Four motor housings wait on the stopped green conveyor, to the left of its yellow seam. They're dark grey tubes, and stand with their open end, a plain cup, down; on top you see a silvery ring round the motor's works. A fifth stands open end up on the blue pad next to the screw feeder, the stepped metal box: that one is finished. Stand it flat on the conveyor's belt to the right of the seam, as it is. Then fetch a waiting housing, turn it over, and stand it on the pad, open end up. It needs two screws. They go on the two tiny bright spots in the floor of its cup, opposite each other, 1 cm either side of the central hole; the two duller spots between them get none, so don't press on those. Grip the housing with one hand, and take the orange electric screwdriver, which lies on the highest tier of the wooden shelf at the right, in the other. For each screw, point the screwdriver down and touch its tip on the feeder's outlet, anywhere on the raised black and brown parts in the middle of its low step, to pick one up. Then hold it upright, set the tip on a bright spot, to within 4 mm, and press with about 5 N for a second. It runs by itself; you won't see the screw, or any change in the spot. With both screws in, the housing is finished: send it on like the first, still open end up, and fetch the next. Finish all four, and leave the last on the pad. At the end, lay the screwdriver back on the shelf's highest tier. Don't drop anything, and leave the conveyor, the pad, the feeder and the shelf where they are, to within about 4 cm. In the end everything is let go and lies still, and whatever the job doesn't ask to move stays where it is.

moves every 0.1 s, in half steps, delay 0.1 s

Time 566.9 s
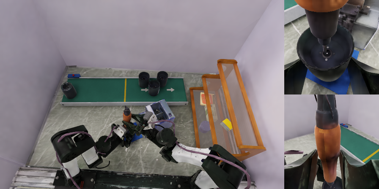C557 R481686339420475555557500582037 L485735341565515574575500434069

R496516498
R496512498
R496512498
R496512498
R496512498
R498510498
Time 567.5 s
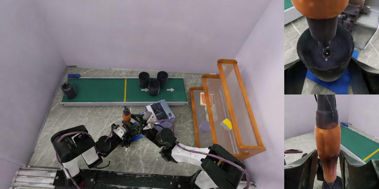C557 R481687339420477555556500583037 L485735341565515574575500434069

R498508498
hold
hold
hold
hold
